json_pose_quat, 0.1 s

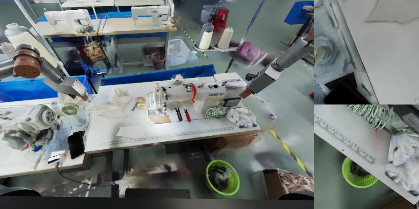R 583 -413 298, 15 15 -98, 71 -71 0, 72. L 604 418 223, 21 -5 -98, -22 -98 0, 63. Base. Head 0 50. Camera 156 4 716, 63 1 -78, 1 -100 0
{"right": {"position": [0.583, -0.413, 0.298], "rotation": [0.042, -0.919, -0.381, -0.097], "gripper": 0.072}, "left": {"position": [0.604, 0.418, 0.223], "rotation": [0.013, 0.988, -0.109, 0.108], "gripper": 0.063}, "base": [0.000, 0.000, 0.000], "head": [0.000, 0.873]}

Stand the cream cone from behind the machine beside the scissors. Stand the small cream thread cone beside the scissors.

{"right": {"position": [0.583, -0.413, 0.299], "rotation": [0.042, -0.918, -0.382, -0.097]}, "left": {"position": [0.599, 0.428, 0.229], "rotation": [0.013, 0.988, -0.107, 0.109]}, "head": [0.000, 0.872]}
